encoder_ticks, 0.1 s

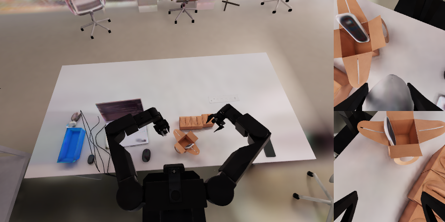R joints -90 48 113 -71 22 66 -68, 418 -316 206, -35 55 -76, 84 54 0, 83. L joints 82 -20 -91 82 -9 -77 34, 391 28 210, -43 -35 -83, -46 88 -13, 49. Camera 11 21 1311, 45 -1 -89, -6 -100 -2
1022,2600,3333,1237,2294,2794,1277,83,2977,1817,1009,2979,1948,1173,2438,49

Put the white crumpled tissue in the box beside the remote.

1022,2600,3333,1237,2294,2794,1277,84,2963,1855,1002,2908,2075,1186,2398,45
